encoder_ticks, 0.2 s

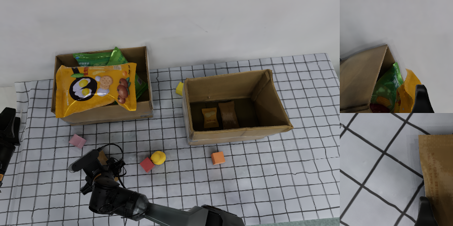R joints 72 155 -143 -19 60 41, 269 252 26, 38 27 -89, 57 -82 0, 47. L joints 43 83 -38 63 -53 -114, 378 419 256, 99 -8 -13, 9 -36 93, 42. Camera 176 45 759, 35 -3 -93, -6 -100 1
2867,3807,422,1827,2731,2516,47,2536,2994,1620,2766,1441,754,42

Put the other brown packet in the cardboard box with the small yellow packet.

2856,3715,455,1845,2781,2482,37,2536,2994,1620,2766,1441,754,42
